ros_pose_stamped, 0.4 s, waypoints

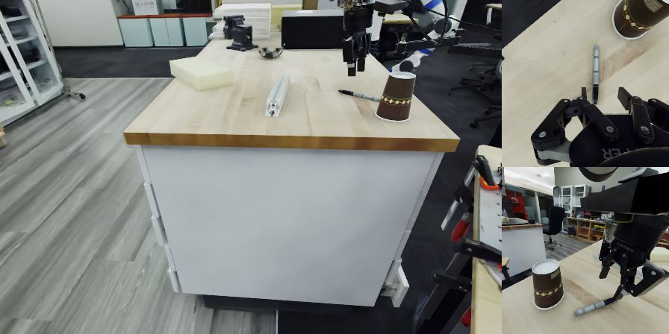R 502 -251 77, -17 3 -98, 12 99 1, 58. Camera 276 635 332, 47 -67 -57, -83 -56 -2
pose: {position: {x: 0.5021, y: -0.2510, z: 0.0774}, orientation: {x: -0.059, y: -0.994, z: -0.010, w: 0.087}}
gripper: {position: 0.0578}

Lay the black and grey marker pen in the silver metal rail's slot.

pose: {position: {x: 0.4971, y: -0.2521, z: 0.0119}, orientation: {x: -0.060, y: -0.994, z: -0.006, w: 0.086}}
gripper: {position: 0.0581}
